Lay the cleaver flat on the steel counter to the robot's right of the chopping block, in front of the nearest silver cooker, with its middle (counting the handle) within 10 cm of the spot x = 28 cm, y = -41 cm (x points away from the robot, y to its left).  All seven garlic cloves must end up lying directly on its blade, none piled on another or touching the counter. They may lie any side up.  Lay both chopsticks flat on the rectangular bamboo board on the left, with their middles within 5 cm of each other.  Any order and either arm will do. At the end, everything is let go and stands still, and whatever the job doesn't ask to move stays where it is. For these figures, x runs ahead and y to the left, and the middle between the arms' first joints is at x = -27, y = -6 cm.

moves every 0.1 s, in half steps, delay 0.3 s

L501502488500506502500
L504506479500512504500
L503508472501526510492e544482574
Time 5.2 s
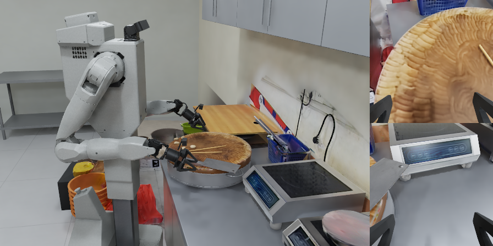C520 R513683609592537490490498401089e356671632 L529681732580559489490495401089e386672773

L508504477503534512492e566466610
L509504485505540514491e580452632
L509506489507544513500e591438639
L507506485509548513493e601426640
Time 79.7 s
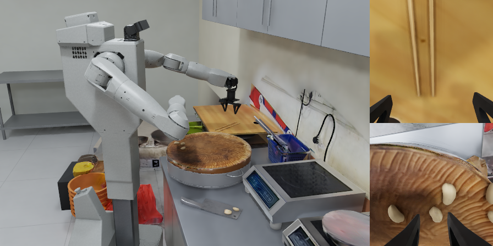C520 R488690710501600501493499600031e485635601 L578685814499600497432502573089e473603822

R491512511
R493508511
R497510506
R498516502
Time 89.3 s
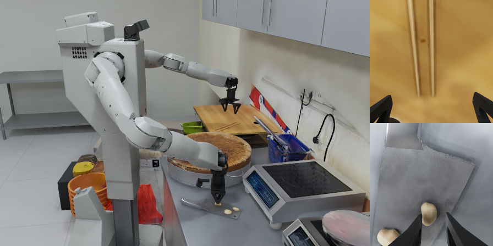C520 R537724599499600499510501600027e454621550 L578685814499600497432502573089e473603822

R482442544502492500500
R481448548500488500500
R479452552500486500500
R478454557502484498500
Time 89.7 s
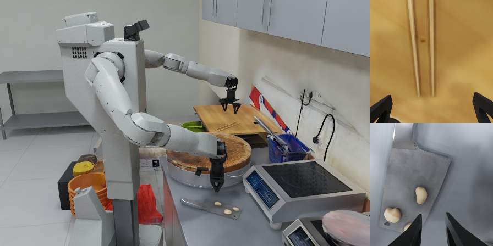C520 R536711604500600500508500600027e454616547 L578685814499600497432502573089e473603822

R478456559502484498500
R476458557500484500500
R476462559500484500500
R476464561502484500500
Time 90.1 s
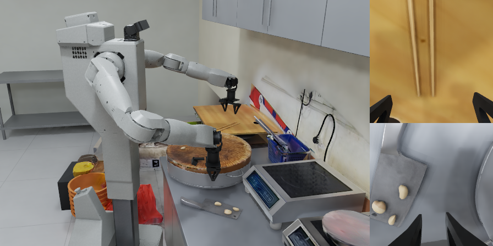C520 R531702616501600500498500600027e454614546 L578685814499600497432502573089e473603822

R475468567502484500500
R473472569500482500500
R473478569500482500500
R471482571502482500500
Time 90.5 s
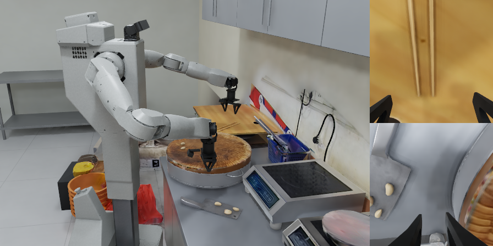C520 R526695627501600500487500599027e457613548 L578685814499600497432502573089e473603822

R471486569502484500500
R471490569500484502500
R471494571500482502500
R472494575502482500500
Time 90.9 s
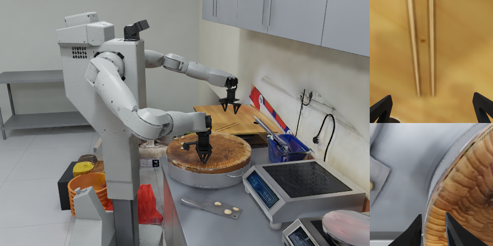C520 R521692639501600500477500597027e461614551 L578685814499600497432502573089e473603822

R471494573502482498500
R469496572500484500500
R471498571500484500500
R469498574500482500500e527528543
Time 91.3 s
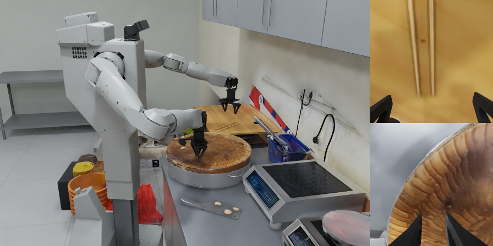C520 R515691652500600501466499594027e467617557 L578685814499600497432502573089e473603822

R469496574500482500500e525530546
R465500574502482502500
R463500574502482502500
R465498572500484500500
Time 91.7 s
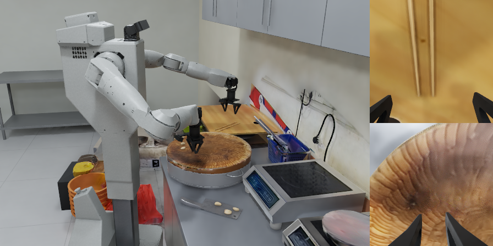C520 R511690665502600500457501590027e473620564 L578685814499600497432502573089e473603822

R467498572500486500500
R467498572502488502500
R479498546500494502500
R482500538
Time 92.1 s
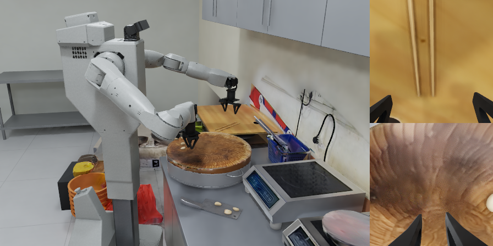C520 R505690679501600500447500585027e478624573 L578685814499600497432502573089e473603822

R486504536
R485504534500498500500
R487504526
R488506521
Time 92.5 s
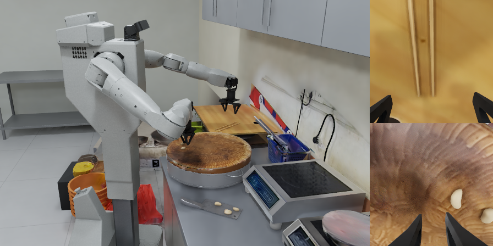C520 R500689688501600501444500583027e482626581 L578685814499600497432502573089e473603822

R492508517
R493510515
R493510513
R495506513
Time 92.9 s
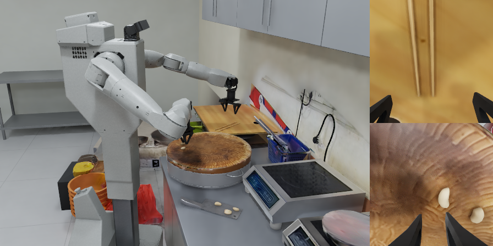C520 R498691693500600501444499583027e483628585 L578685814499600497432502573089e473603822

R497510506
R500514502
R500514498
R500510498
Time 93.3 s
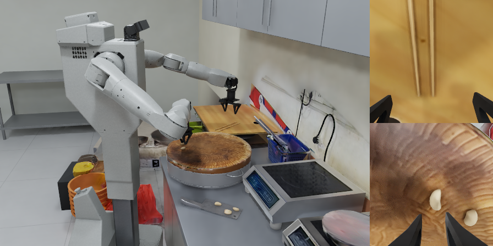C520 R497692695500600501444499583027e483629586 L578685814499600497432502573089e473603822

R500504500
hold
hold
R498508502
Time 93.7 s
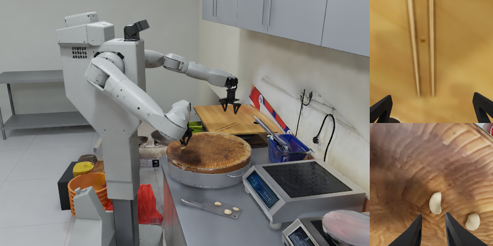C520 R497694694500600501444500583027e483630587 L578685814499600497432502573089e473603822

R496514502
R494524503
R494530503
R496528502
R496524500
R498516502e486520503
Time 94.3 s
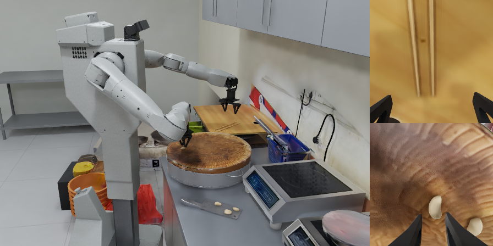C520 R497698695500600501444500583027e481632587 L578685814499600497432502573089e473603822

R500512502e488518503
R496508500500500500473
R498506498500500498473
R496504500500500500486
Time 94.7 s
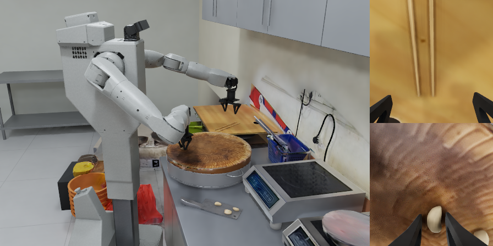C520 R497700695500600501444499583027e480634588 L578685814499600497432502573089e473603822

R494504501500500502491
R494504501500500502491
R494504501500500502491
R494486501
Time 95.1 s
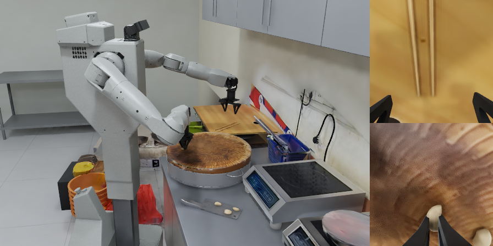C520 R498700695502600500444501583009e480635588 L578685814499600497432502573089e473603822

R496468500
R500454500
R508448499
R514462501
R510482499
R506492499
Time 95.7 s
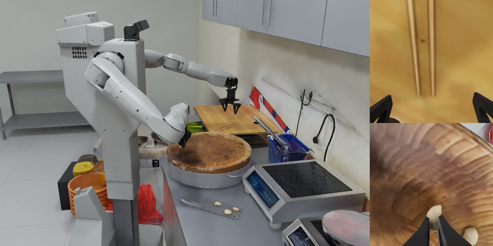C520 R495694695500600501444499583009e481633588 L578685814499600497432502573089e473603822

R504496498
R502496500
R504496498
R502496500
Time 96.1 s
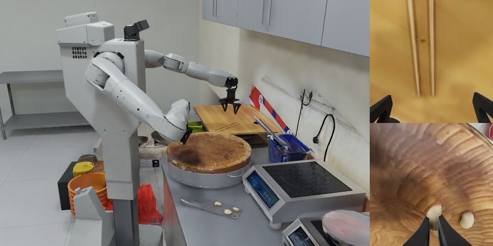C520 R496693696501600501444499583009e482632587 L578685814499600497432502573089e473603822

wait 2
R507498487
R515500474
R525500451
R536498436500504498491
R541496429500508498491
R541498429500512498491
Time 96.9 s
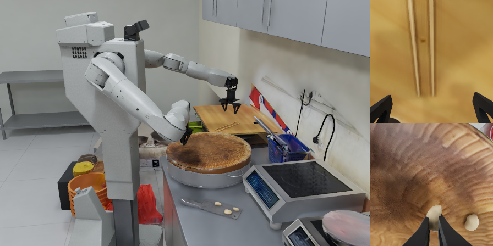C520 R497693692499600501444499583009e480630584 L578685814499600497432502573089e473603822

R537500432500514500491
R537500432498516500491e479476452
R537498432500518498491
R541496431500520498491
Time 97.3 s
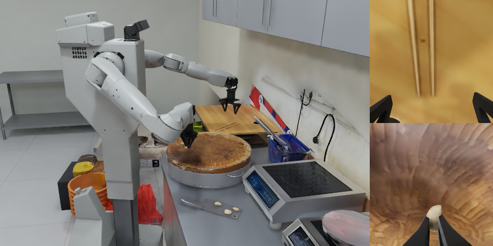C520 R504693679500600501450499586009e476627574 L578685814499600497432502573089e473603822

R539498430500520500491
R537502428498520500491
R535500432500520500491
R537498432500520500491
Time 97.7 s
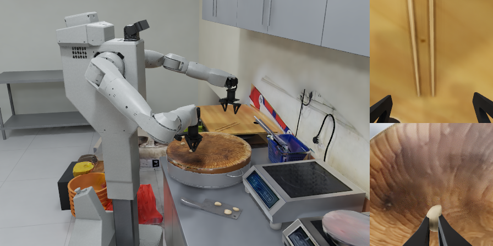C520 R512693666500600500460500592009e472624566 L578685814499600497432502573089e473603822

R537498432500520500491
R537498432500520498491
R537500432500520498491
R537502432500520500491
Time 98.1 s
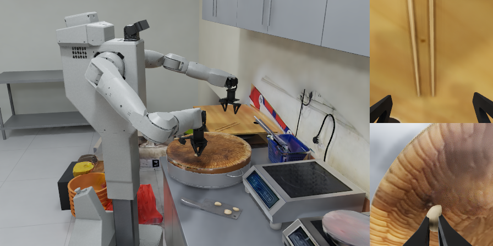C520 R518693653500600500473500596009e467621559 L578685814499600497432502573089e473603822

R537506430500520500491
R535506432500520500491
R535512432500520500491
R535516434500520500491
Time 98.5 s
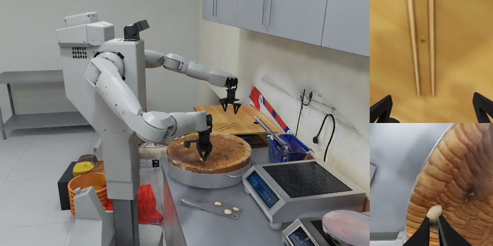C520 R525694641500600500486500599009e463618554 L578685814499600497432502573089e473603822

R534520436500520500491
R532524436500520500491e491488487
R530530437500518500491e493490491
R532530436498518500491
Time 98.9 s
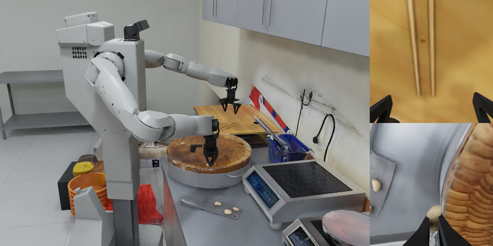C520 R533696628501600500499500600009e460617551 L578685814499600497432502573089e473603822

R536526438500520498491
R534530440500520498491
R530534441500518500491
R528538439498516500491
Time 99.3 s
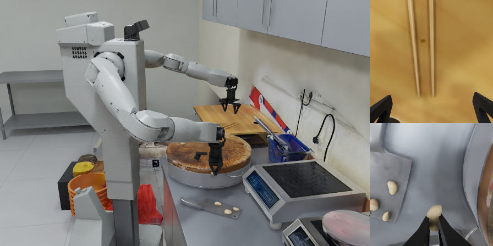C520 R540702615500600501514499599009e458616550 L578685814499600497432502573089e473603822

R528538441498512500491
R528538443500510500491
R527544447500506500491
R524548455
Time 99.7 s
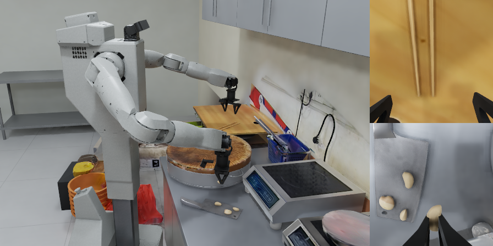C520 R545709602500600500526500597009e458617550 L578685814499600497432502573089e473603822

R512532479
R507532489
R507536491
R509540487
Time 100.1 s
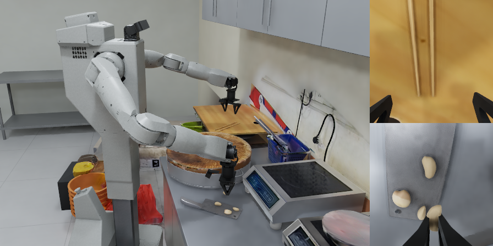C520 R549716594501600500528500596009e458619551 L578685814499600497432502573089e473603822

R501528492
R500522500
R500520502
R500522504
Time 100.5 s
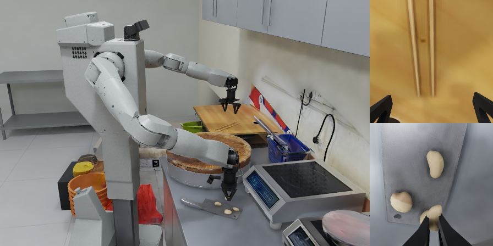C520 R551722592501600500528500596009e459622553 L578685814499600497432502573089e473603822

R498520502
R498518500
R498516500
R500516500
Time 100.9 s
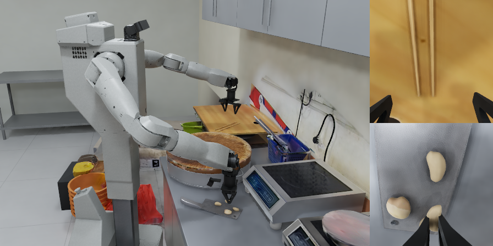C520 R551725592501600500528500596009e460623555 L578685814499600497432502573089e473603822

R500514502
R498508502500500500519
R498502502500500500519
R500500502500500500516
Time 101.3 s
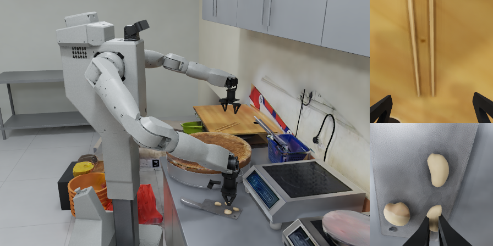C520 R551728592501600500528500596009e460624556 L578685814499600497432502573089e473603822

hold
hold
hold
hold
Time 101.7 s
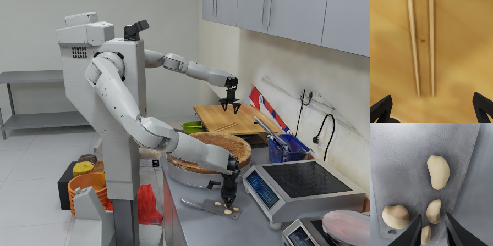C520 R551728592500600500528500596027e460624556 L578685814499600497432502573089e473603822

hold
R500484500
R498470502
R497448508
R497428512
R496424519
R491430529500498498500
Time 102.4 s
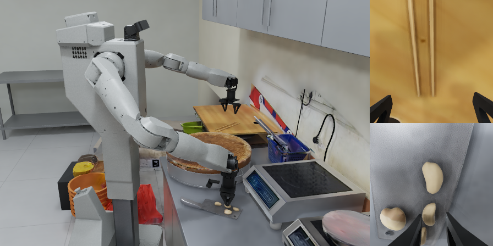C520 R549725596499600500526500597027e460623555 L578685814499600497432502573089e473603822

R482444544500494498500
R479448548500494498500
R474454555502492500500
R474458557502488500500
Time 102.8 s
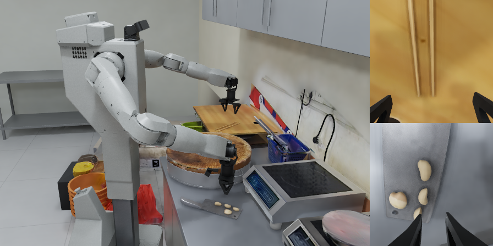C520 R547711599500600499526501597027e458618551 L578685814499600497432502573089e473603822

R476458557500488500500
R478456557500488500500
R478460559502486500500
R476464559502486498500
